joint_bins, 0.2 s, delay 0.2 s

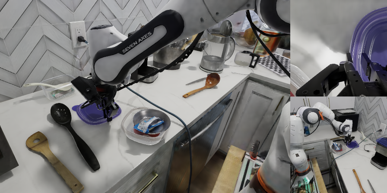R joints 10 14 2 -115 -1 130 117, 584 124 16, 0 0 -100, 97 -25 0, 21. Camera 152 509 476, 47 -70 -53, -80 -59 6

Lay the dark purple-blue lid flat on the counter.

128 128 128 128 128 128 128 0
